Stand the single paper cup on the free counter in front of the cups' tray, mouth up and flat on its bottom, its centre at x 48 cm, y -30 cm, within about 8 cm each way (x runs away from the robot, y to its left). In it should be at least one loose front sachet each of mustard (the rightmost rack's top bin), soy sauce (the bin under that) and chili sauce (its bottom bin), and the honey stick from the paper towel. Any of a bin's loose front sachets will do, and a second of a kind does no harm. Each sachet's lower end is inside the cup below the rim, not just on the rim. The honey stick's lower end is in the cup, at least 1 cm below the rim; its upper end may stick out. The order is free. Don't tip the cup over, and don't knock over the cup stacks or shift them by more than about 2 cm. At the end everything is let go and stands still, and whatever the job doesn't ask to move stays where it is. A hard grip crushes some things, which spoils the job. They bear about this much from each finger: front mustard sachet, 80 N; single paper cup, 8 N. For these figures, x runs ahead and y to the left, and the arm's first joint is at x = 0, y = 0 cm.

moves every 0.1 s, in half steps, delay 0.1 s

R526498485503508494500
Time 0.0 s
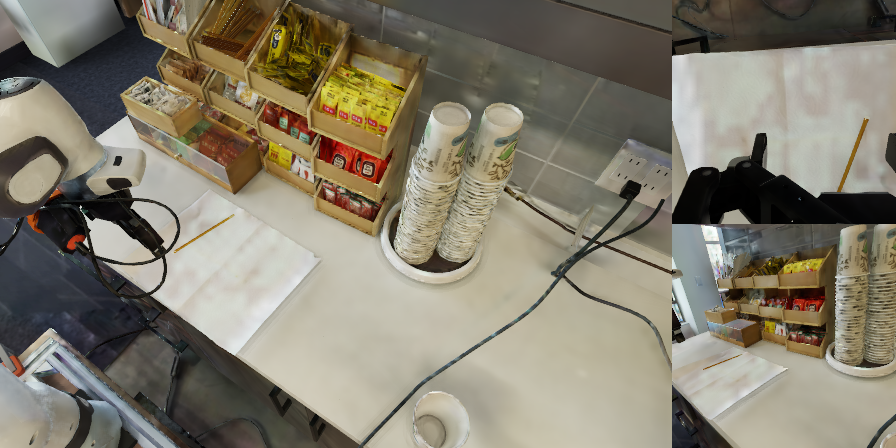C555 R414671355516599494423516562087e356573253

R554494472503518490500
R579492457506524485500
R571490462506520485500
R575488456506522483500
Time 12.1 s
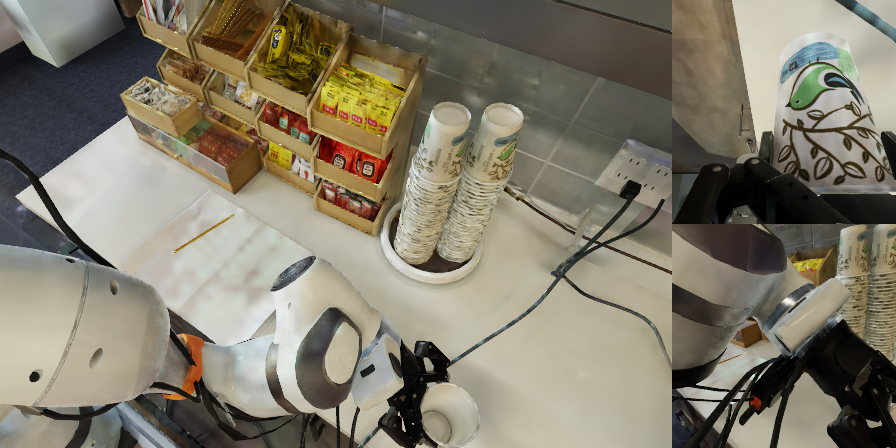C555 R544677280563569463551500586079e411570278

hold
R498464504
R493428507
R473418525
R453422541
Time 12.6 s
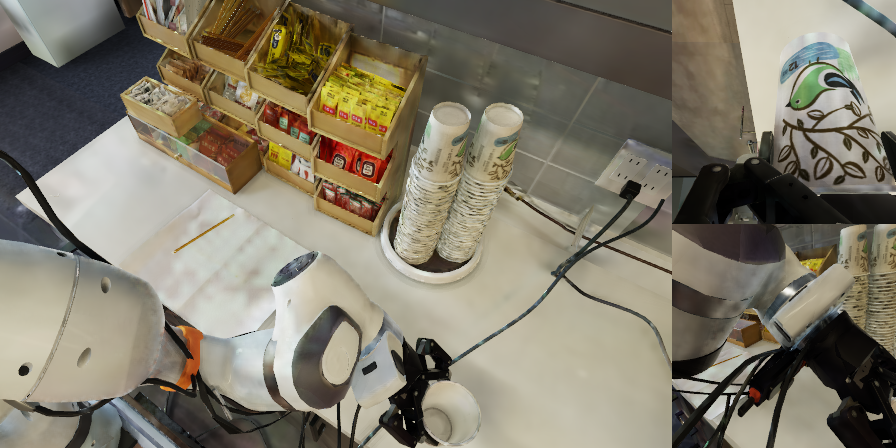C555 R544671281562570464551499586079e407569280

R443446544
R430472550
R425488556
R427496554
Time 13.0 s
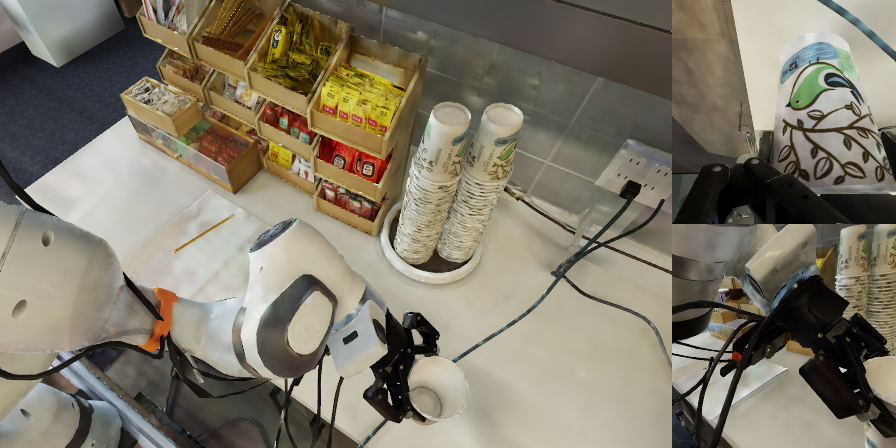C555 R536665289562569464551500586079e397567286

R434502565
R441504572498500498500
R452504567
R468512571498502496500
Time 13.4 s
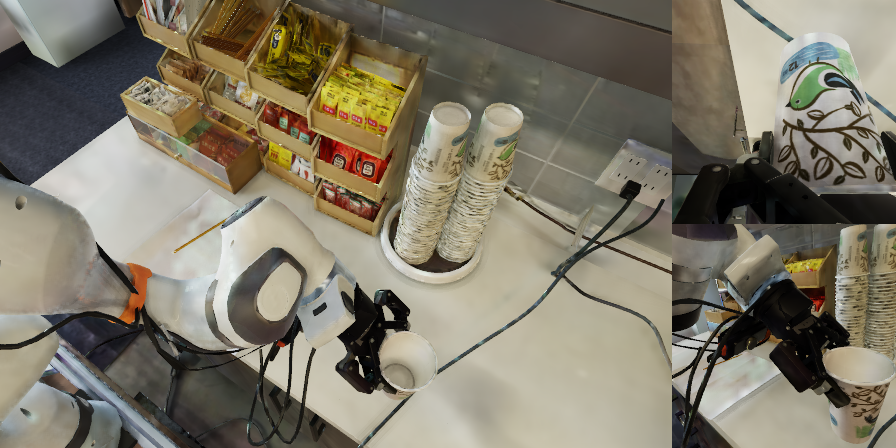C555 R527667299563570465548501588079e391566291

R483518577498500496500
R494520570
R506526575500498496500
R515532580
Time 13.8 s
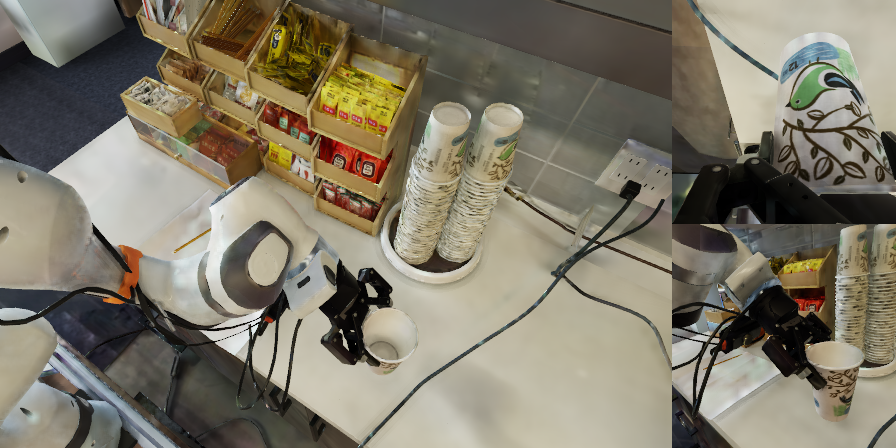C555 R522670309563569465547501588079e391566293

R524530575
R531532584502496496500
R534534590502496496500
R535532582502496496500
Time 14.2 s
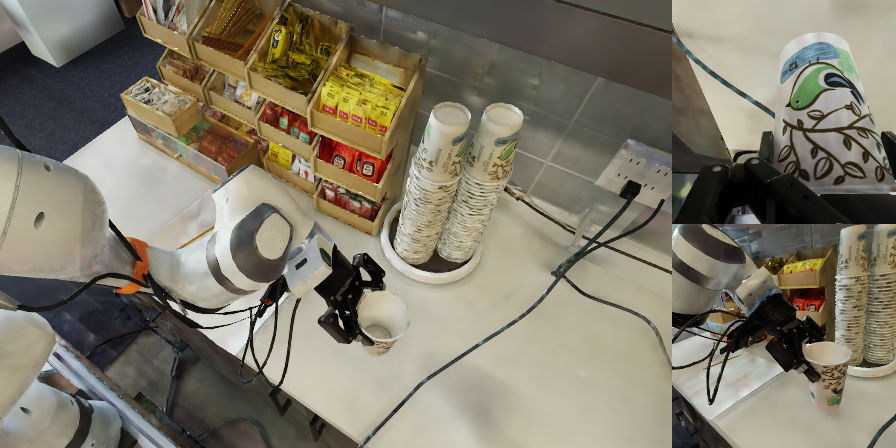C555 R522675320564569466546502589079e396567292

R534534588502496496500
R536536595502496496500
R534532586502496496500
R533538580503496494500
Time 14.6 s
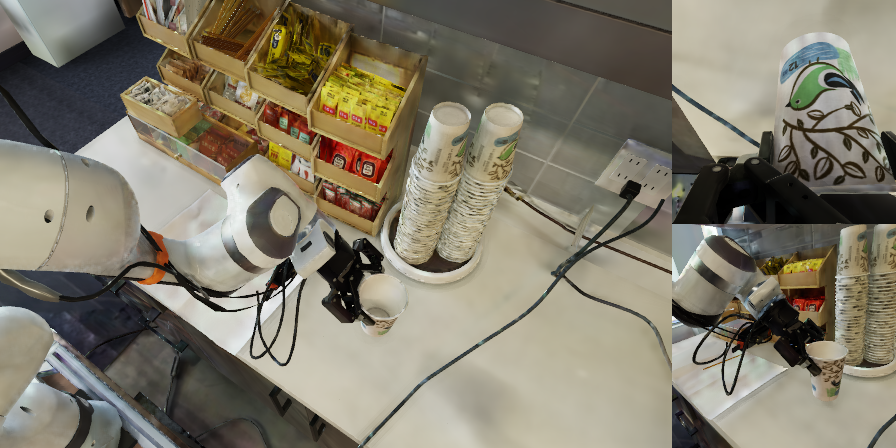C555 R523680331564569468543502590079e405569290

R532540568503498494500
R531540560503498494500
R529530546
R528528533
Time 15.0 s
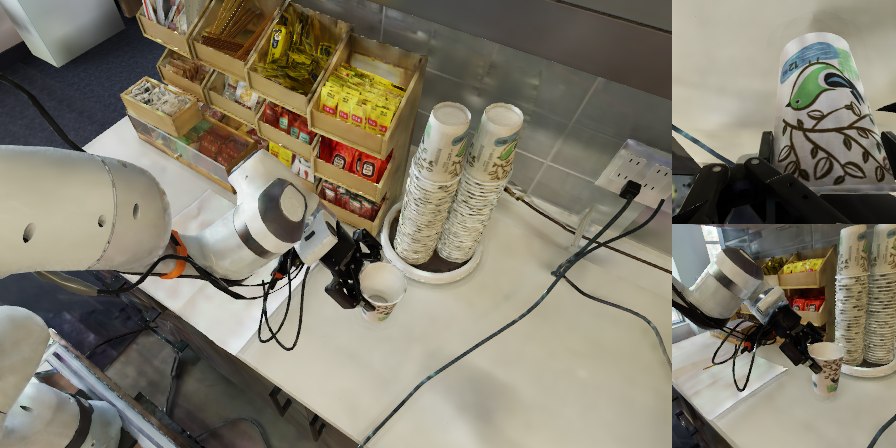C555 R524685338565570469541502591079e413572289

R528526523503502494500
R526526519501502494500
R524522519501502494500
R524520517501500494500
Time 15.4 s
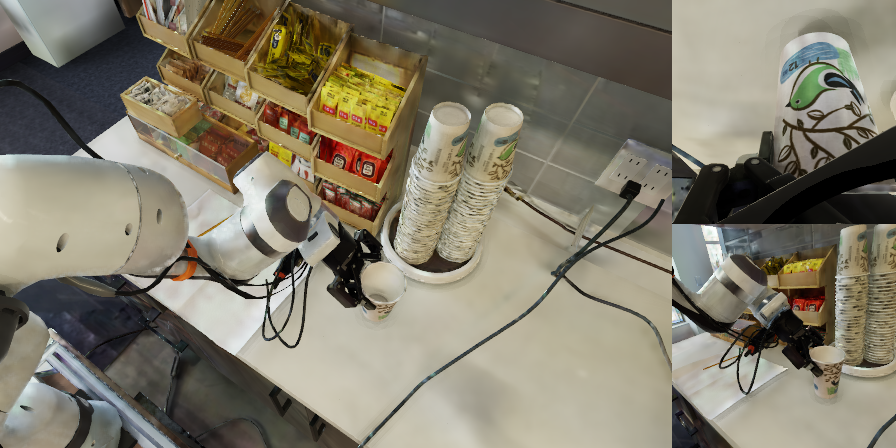C555 R524688339564570469541502591079e417573289

R524520515501500492500
R525520513501502492500
R523522513501502492500
R522518515501502492500
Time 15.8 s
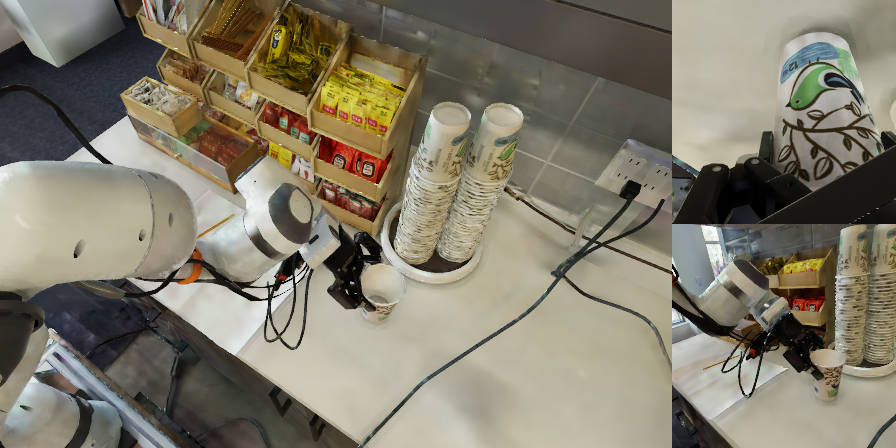C555 R525691339564570469541502591079e419575289

R522512515501500492500
R523508513501500494500
R523504513501502494500
R523504513501502494500
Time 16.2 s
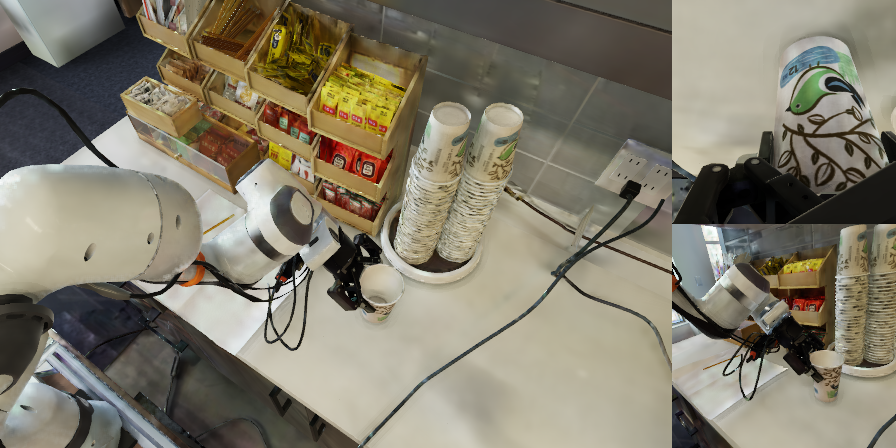C555 R525692339564570470541502591080e420575289

R523504513501502494500
R519504512
R513506508
R507504505
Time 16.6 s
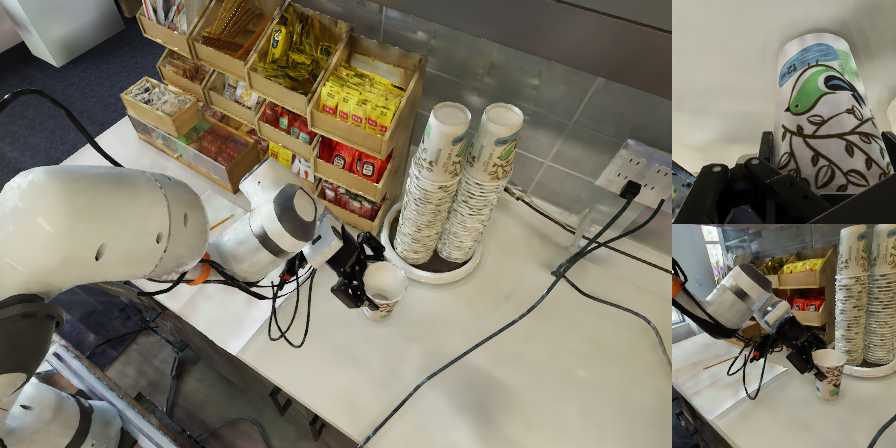C555 R527692341566569469542501591080e422576289

hold
hold
R498496498
R496496498
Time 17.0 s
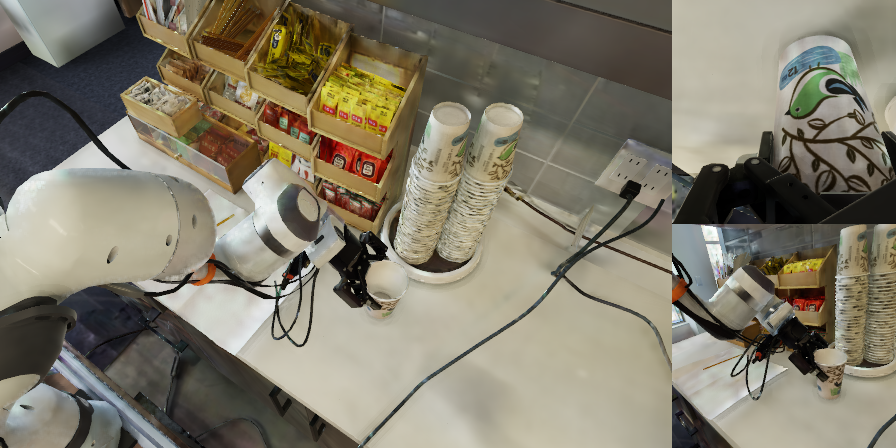C555 R528693341566569469542500591080e423577289

R496496498
R496496498
R496496498
R496496498
R496496498
R496496498
R496496498
R496496498
R496498498
R496500498
R496500498
hold
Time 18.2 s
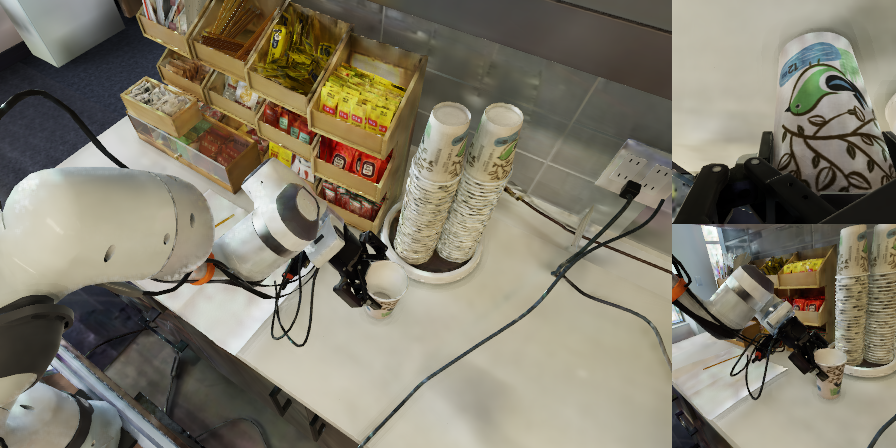C555 R528692341566568469542501591080e423577289

hold
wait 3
R500502500502500500508
R500502500502500500508
R500502500502500500506
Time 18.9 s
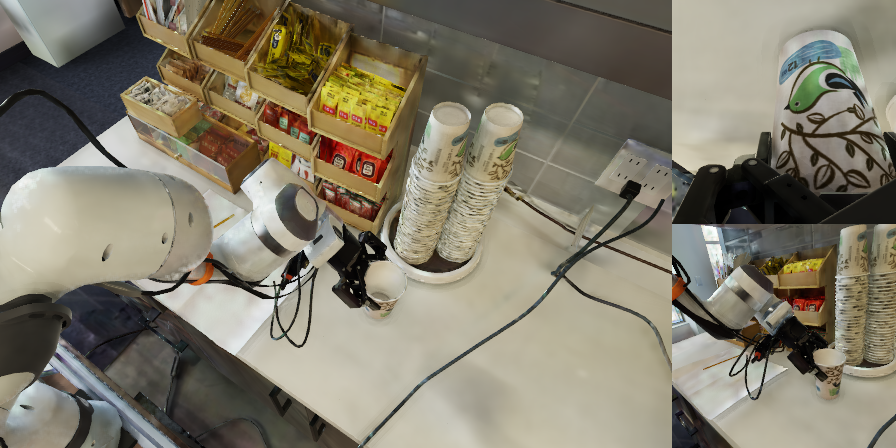C555 R527692341566568469542501591088e422577289

hold
hold
hold
hold
hold
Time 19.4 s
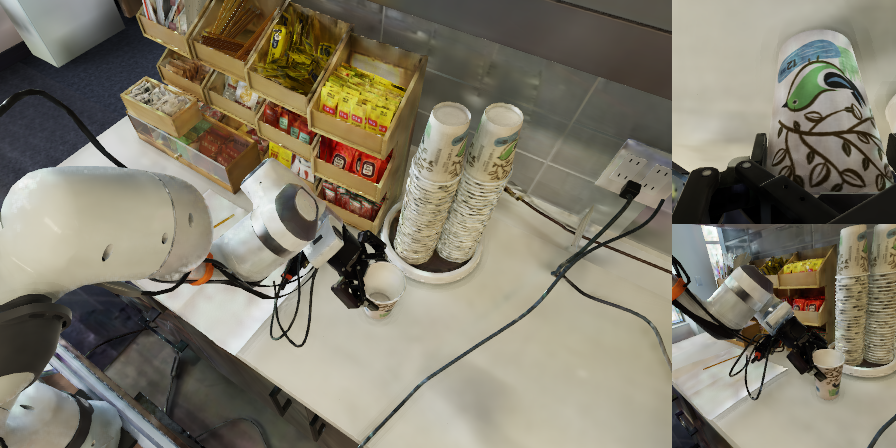C555 R527693341566568469542500591088e422577289

hold
hold
R479498510
R458496519
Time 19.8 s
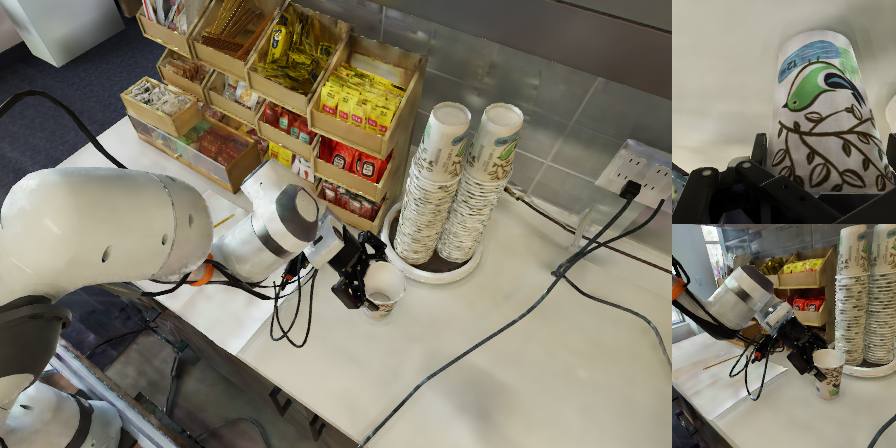C555 R527693341566569470542500591088e422576289

R434484529498496504500
R419470537497494508500
R430466530497496508500
R422444533494488515500
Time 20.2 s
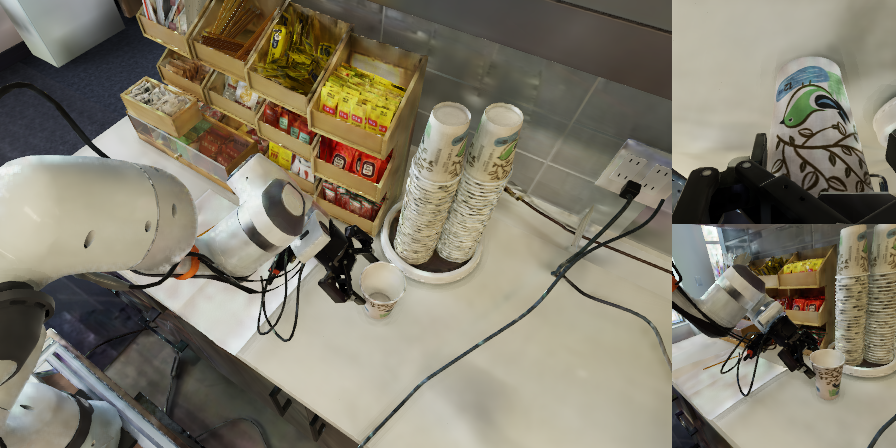C555 R518691346565571472540500592088e416574291

R409428536491482527500
R405434541490476535460
R404442543490472535460
R428462528491476527460
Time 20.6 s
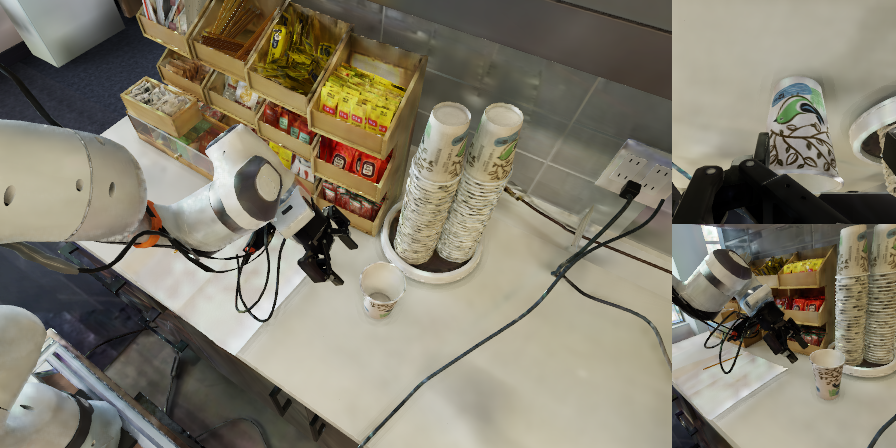C555 R506683353556580476531507595075e404569294

R428484528491474529460
R426500534490472535460
R440504529493478529469
R435504541492476533478
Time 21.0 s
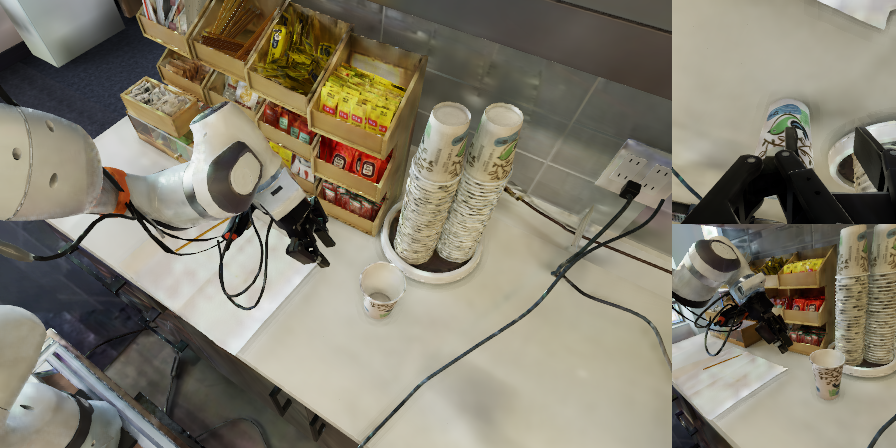C555 R496681357546586479519513597038e395567296

R426506546492472537487
R437504537492478531500
R431502542492476533500
R424500548490474539500
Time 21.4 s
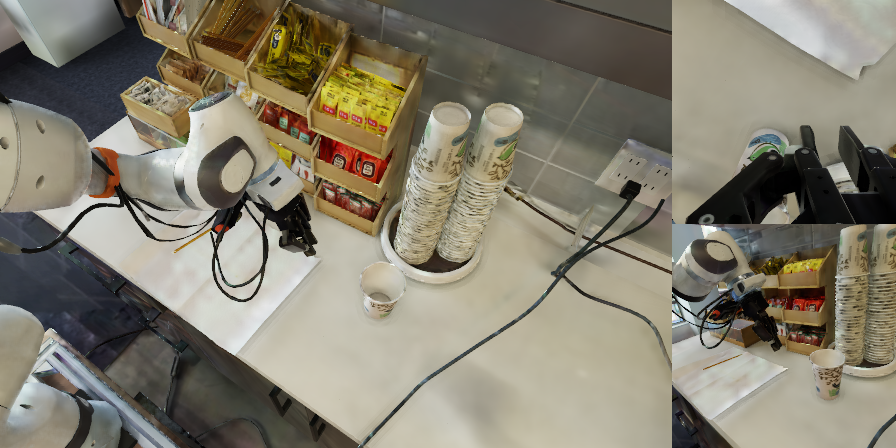C555 R488683362536592483506516598025e393567297

R437498541490478533500
R430498548492474537500
R421502555493472543500
R434504547494478538500
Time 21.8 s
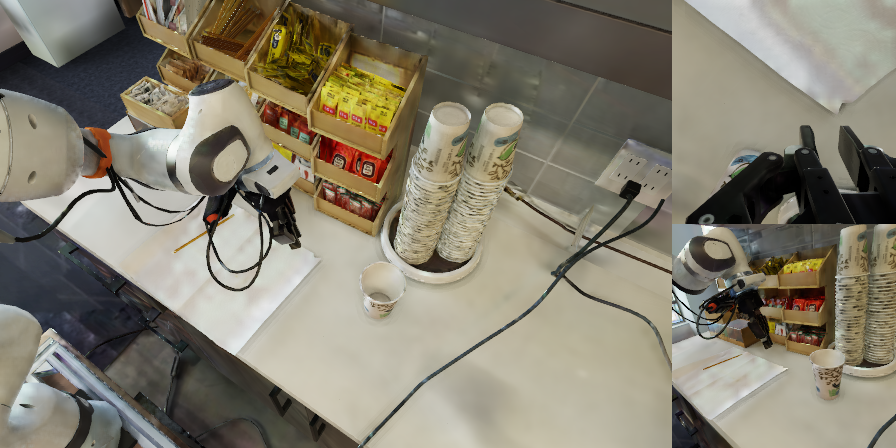C555 R479683366525595482493520598025e393567297

R427506556493476542500
R421508561495472546500
R431508555495476540500
R425506558497474544500
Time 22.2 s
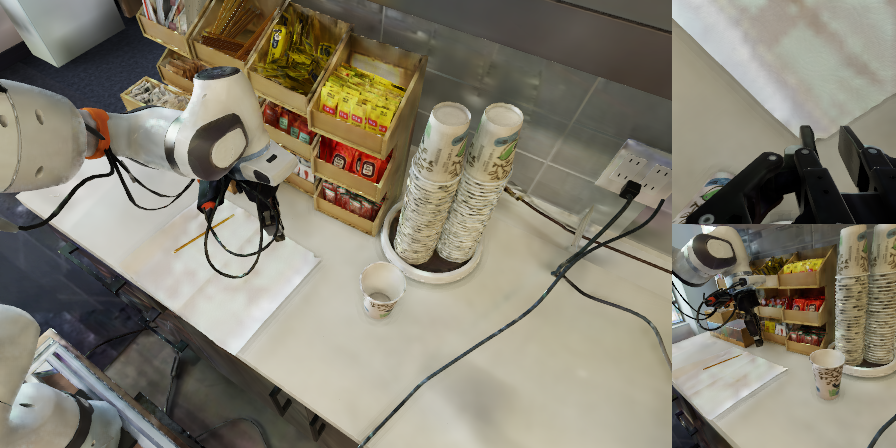C555 R470684372514597481480521596025e396568298

R417506561494472550500
R430504552495476542500
R425504560497474546500
R416504563496472550500
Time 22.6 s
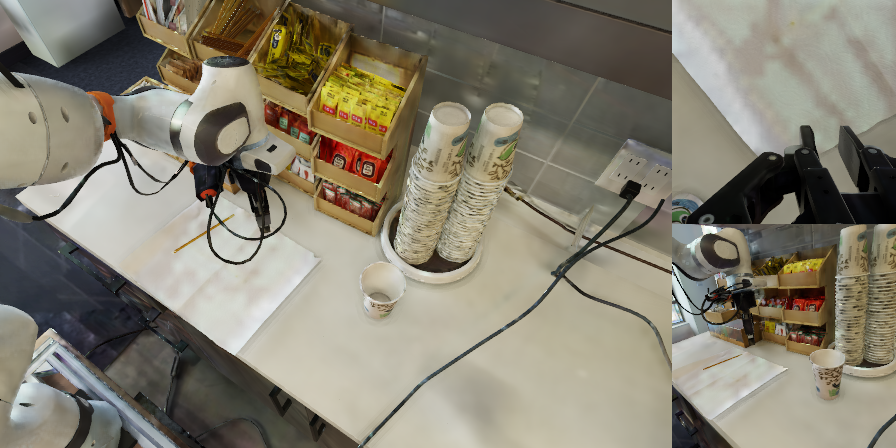C555 R462685377502598479468520592025e403569298

R430502552497478544500
R423506558497476546500
R417510561496474550500
R428508552497478544500
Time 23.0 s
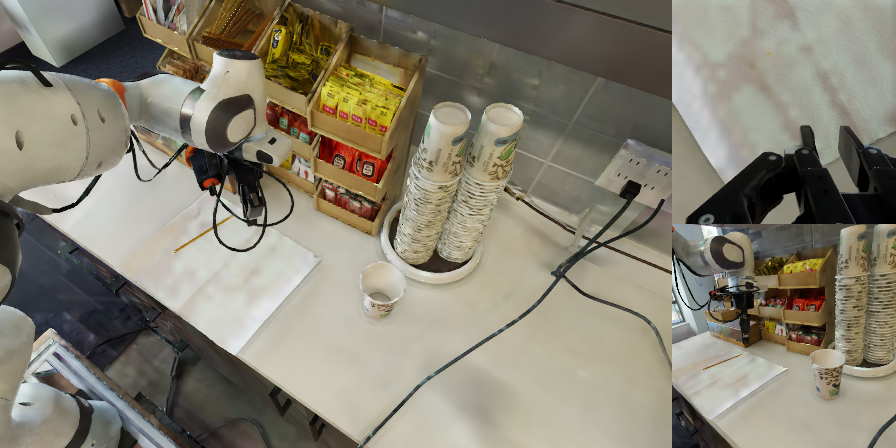C555 R453686382489596476455516588025e411573300

R425520558497476544500
R427526554497476544500
R428530552495476544500
R445522540496482534500e560552539
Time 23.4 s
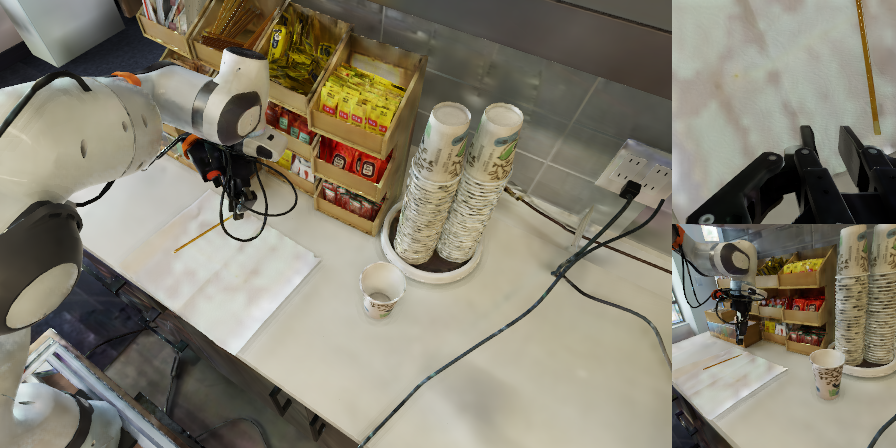C555 R444690388477594473445510583025e419578303

R458524533497486530500e552548538
R467522526495488526500
R467520524495488524500
R467518522496488522500
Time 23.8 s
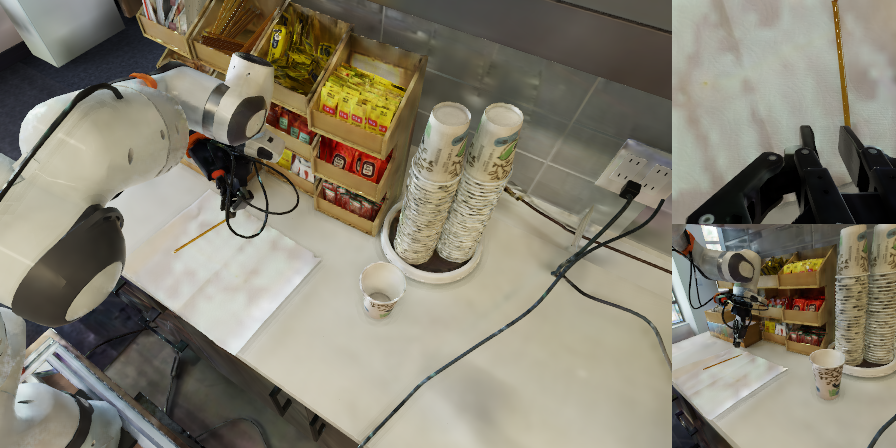C555 R440694392470591472441506581025e425582307

R469516521496488520500
R472514517496488520500
R474514515494490517500
R474516513494490517500
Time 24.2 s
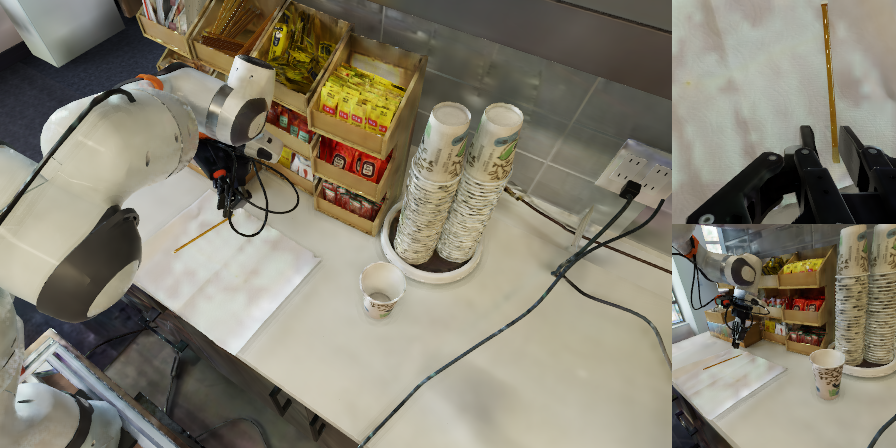C555 R438695394468590471439503579025e427585308

R474518513494490519500
R477518511494490517500
R479516510494492515500
R483512508494492515500
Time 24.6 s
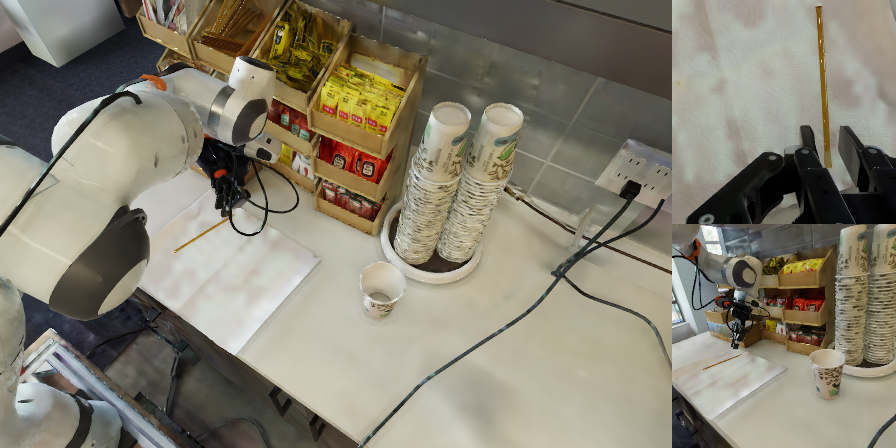C555 R436697395466589471438502578025e428586310

R487508507494492513500
R489504507495492511500
R491502507495492509500
R491500507497494508500
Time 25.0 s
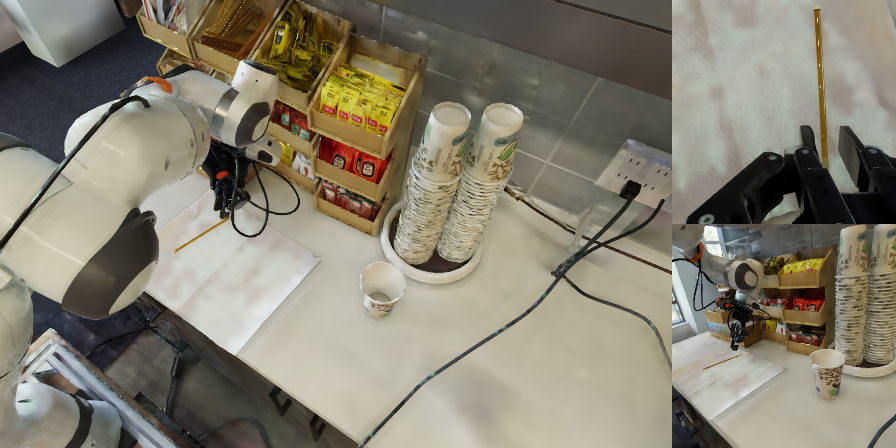C555 R435698395463588469436501577025e430588311

R495500506497496506500
hold
hold
R504496498
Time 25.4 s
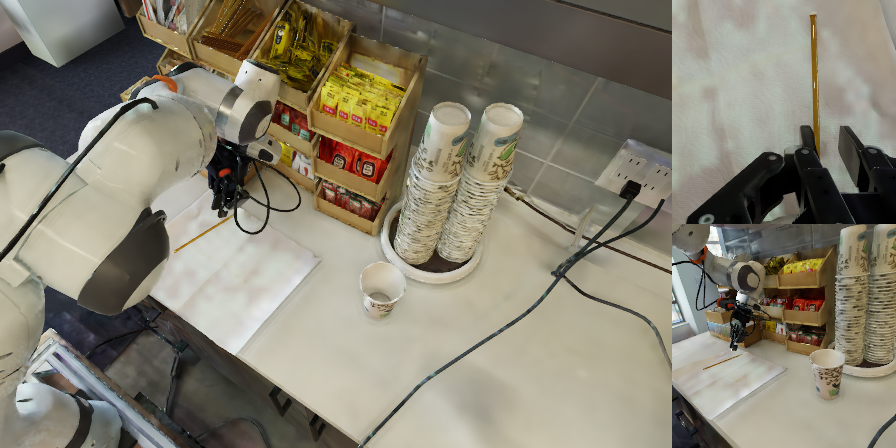C555 R434698396461586467435500576025e431590312

R504496498
R504496498
R504496498
R504496500
R504498500
R502498498
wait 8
R500504498
R500510500
R498514500
R498520500
R496526502
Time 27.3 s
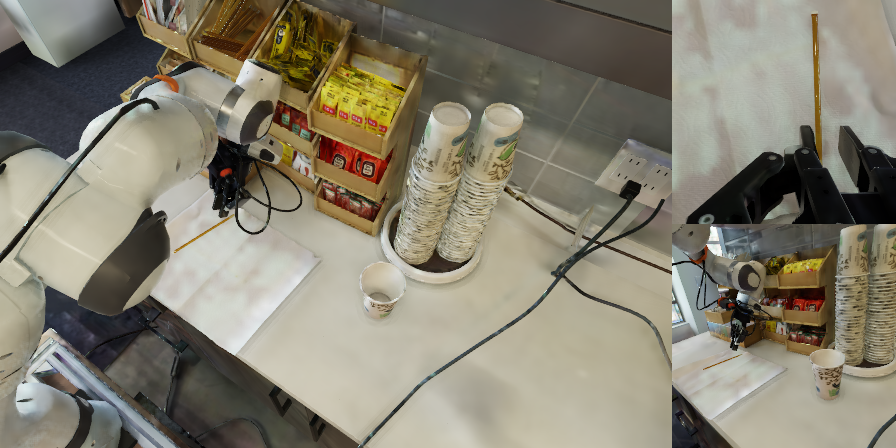C555 R434698396461586467435500576025e431590312

R496528502
R494532503
R491536505
R489538505
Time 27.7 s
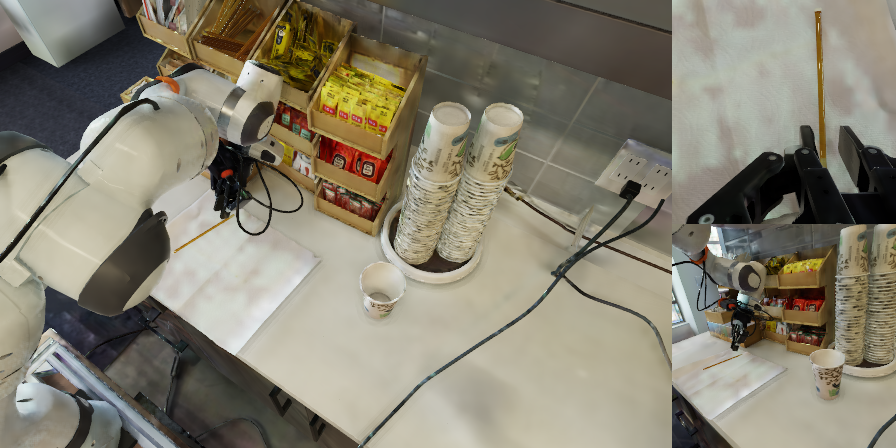C555 R435699395462586467435501576025e431590312

R487544505
R485546504
R483548504
R481548504
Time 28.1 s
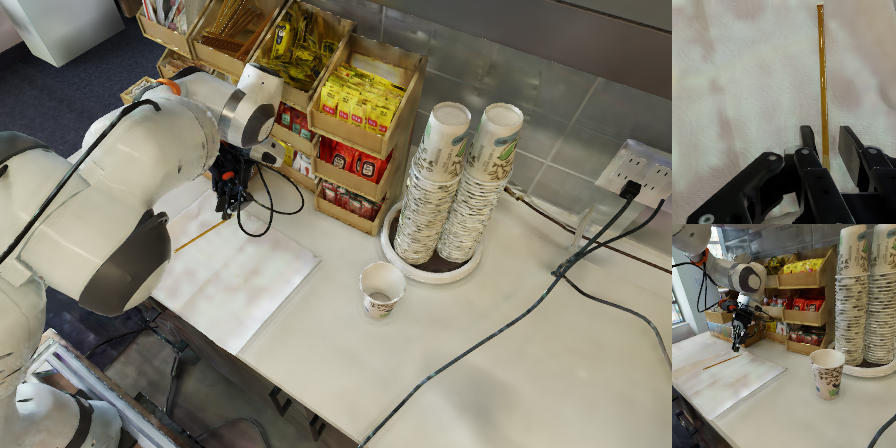C555 R436701395462587467435501576025e432591313

R481548506
R483540506
R483538506
R483536506
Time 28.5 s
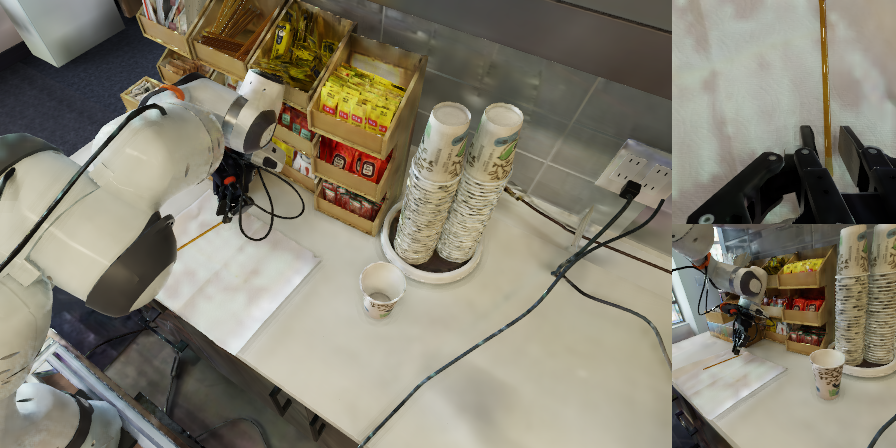C555 R435704395462586467435500576025e433592313

R483536506
R483536506
R483536506
R483536506
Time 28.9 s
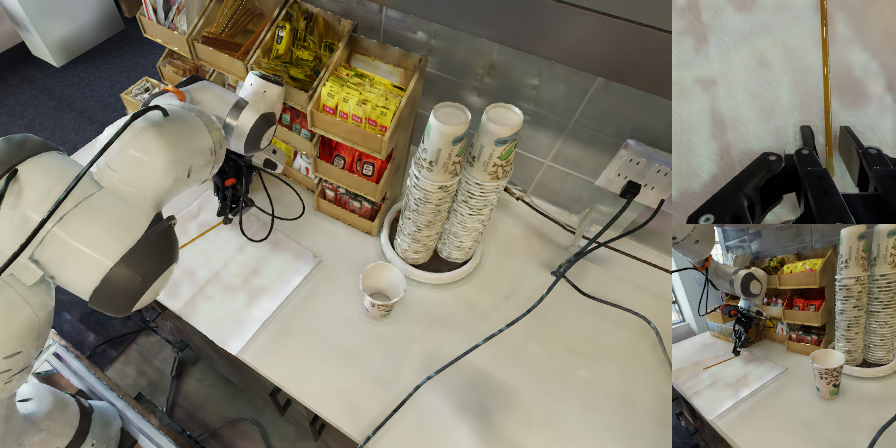C555 R435705395462586467435500576025e433593313

R483536504
R483536504
R483534504
R483532506
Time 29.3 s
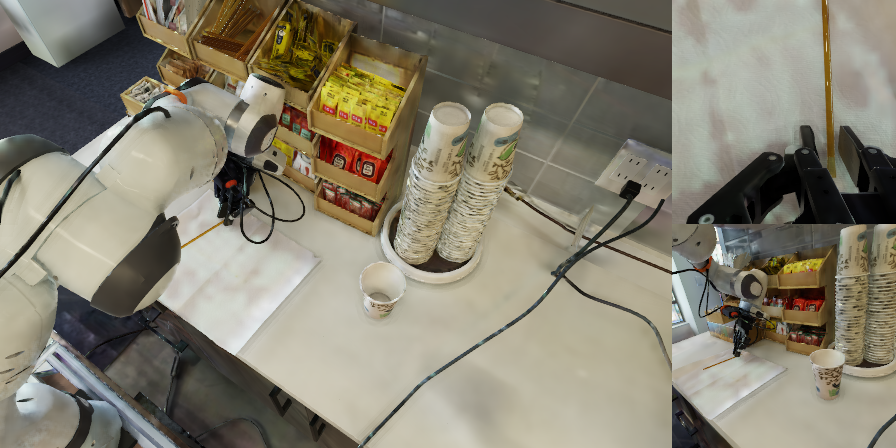C555 R436706395462586467435500576025e433593314

R483528506
R483528506
R483526506
R483526506
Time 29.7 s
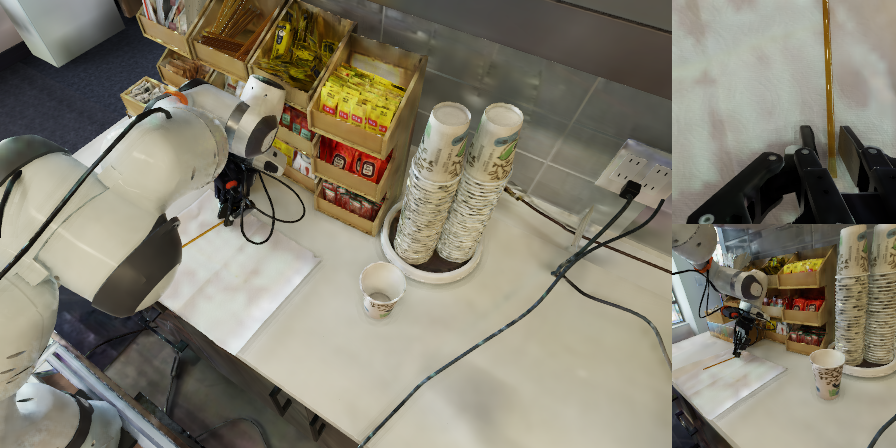C555 R435707395462586467435500576025e434593314

R483524504
R488518503
R500500500
hold
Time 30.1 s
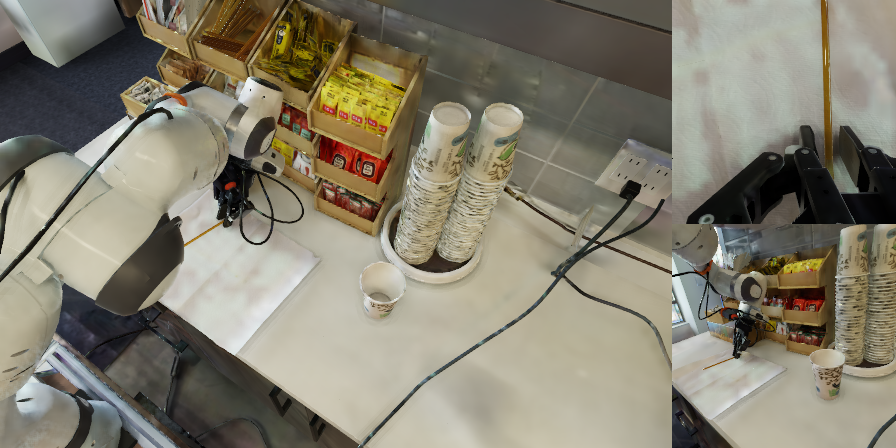C555 R435708396462586467434500576026e434594314

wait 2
R500500500500500500474
R500500500500500500474
R500500500500500500477
R498502498500500500487
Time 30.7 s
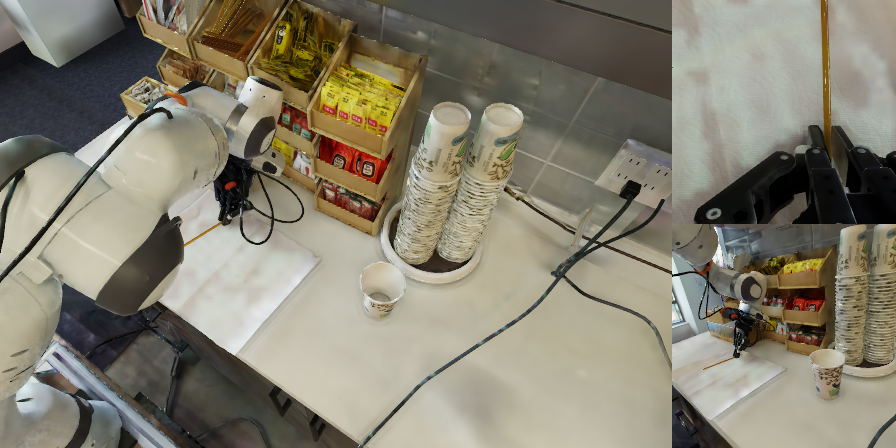C555 R435708396462587467435500576005e434594314

R498502498500500500495
hold
hold
hold
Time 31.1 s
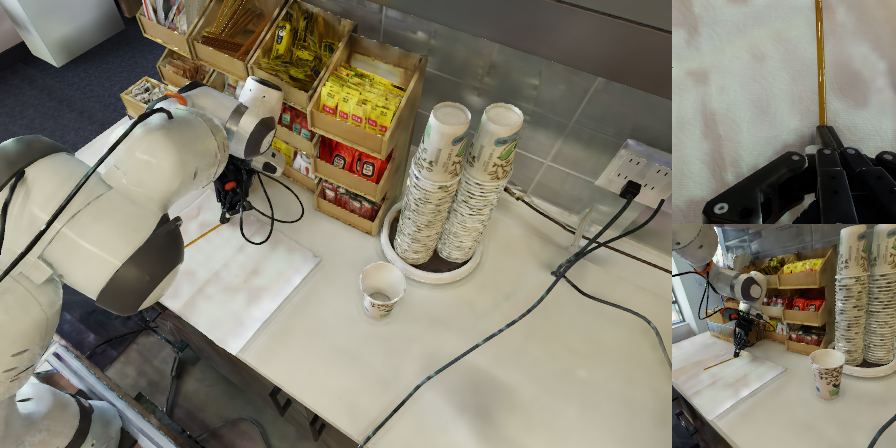C555 R435708396462587467434500576001e434594314

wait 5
R500480500
R500460500
R500440498
R500424496
R501430494
R501442494
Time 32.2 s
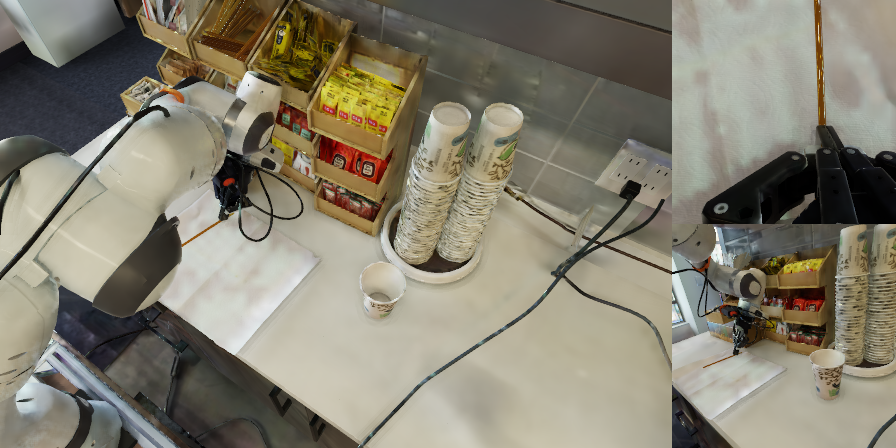C555 R435703396463587468434500575001e433592313

R496456496
R494466495
R496474498
R498482500
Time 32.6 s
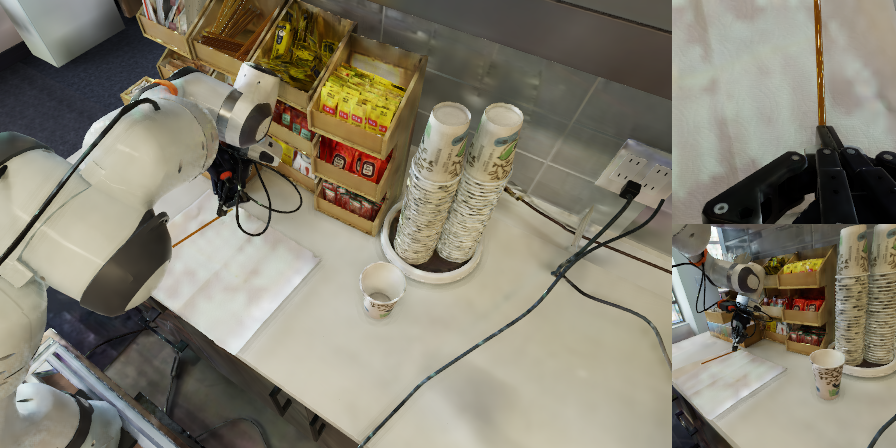C555 R435699395463587467435501576001e431590312

R500490502
hold
hold
hold
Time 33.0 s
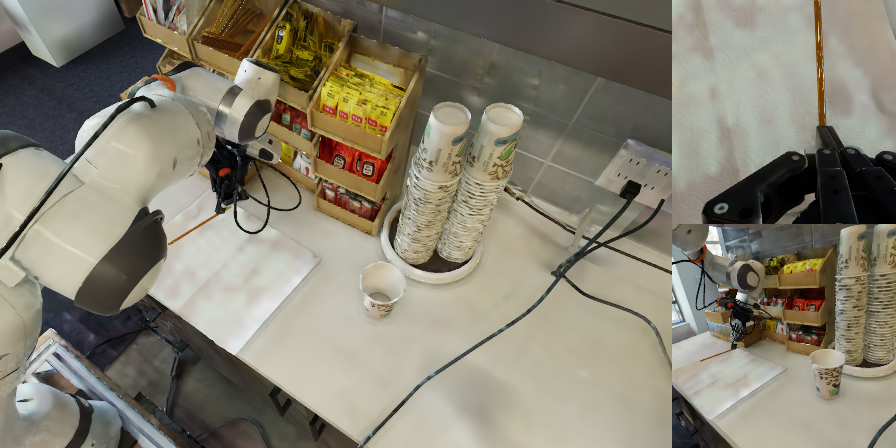C555 R434698395463587467435501576001e431590312

hold
R534472486505504491499
R566444469510508481499
R596416455515512472499
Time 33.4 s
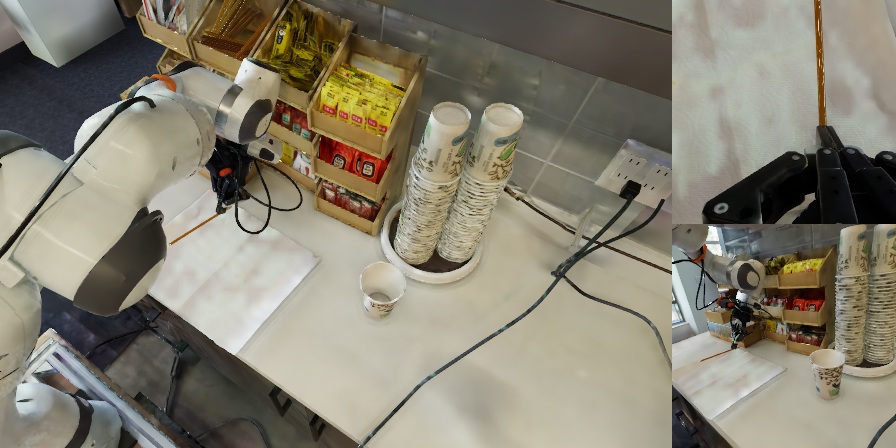C555 R437696394463587468436501577001e429587310

R611400444518516464499
R614396438519516460499
R604404433517516458499
R598410433515514457499
